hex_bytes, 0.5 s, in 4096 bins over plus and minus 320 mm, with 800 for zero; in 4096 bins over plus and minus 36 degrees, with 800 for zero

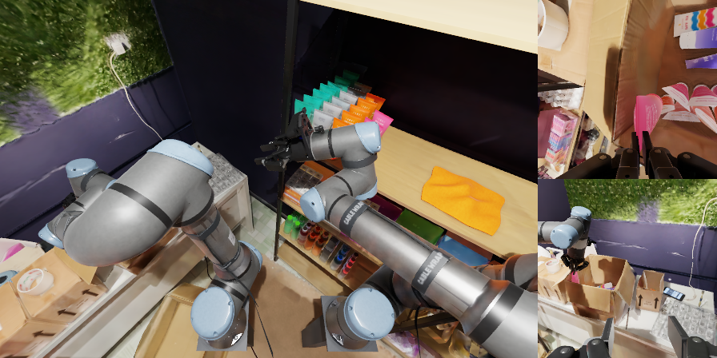R -25 489 481, -86 44 25, 28 0 96, 55. L -620 796 351, -18 93 -31, 34 35 87, 7. Camera 1097, 0 78 62, 100 0 0

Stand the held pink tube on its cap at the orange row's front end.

80580082780B8017F95E66D09054D67B37C975FFFF
